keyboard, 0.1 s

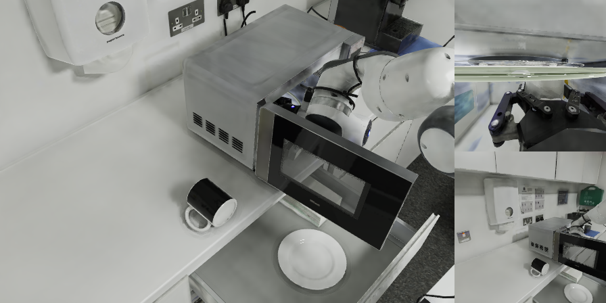R 63 756 921, -80 23 55, -57 0 -82, 85. Camera 848, 0 71 70, 100 0 0

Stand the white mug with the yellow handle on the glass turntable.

> d3 s2 z2
